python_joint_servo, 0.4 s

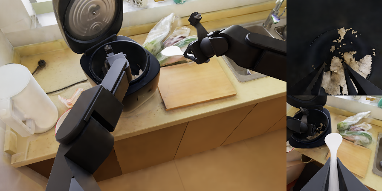R joints -81 50 84 -98 -88 -24 48, 556 -211 279, 57 30 -76, 41 -91 -6, 16. L joints 66 8 -61 26 61 38 -55, 673 28 95, 39 1 -92, 13 -99 4, 48. Camera 113 71 773, 54 -15 -83, -27 -96 0
right.servo_j([-1.411, 0.873, 1.462, -1.708, -1.528, -0.410, 0.843])
right.gripper.move(0.016)
left.servo_j([1.154, 0.136, -1.070, 0.459, 1.069, 0.655, -0.953])
left.gripper.move(0.048)

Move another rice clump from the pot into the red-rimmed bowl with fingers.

right.gripper.move(0.000)
left.servo_j([1.153, 0.142, -1.067, 0.451, 1.071, 0.655, -0.954])
left.gripper.move(0.049)
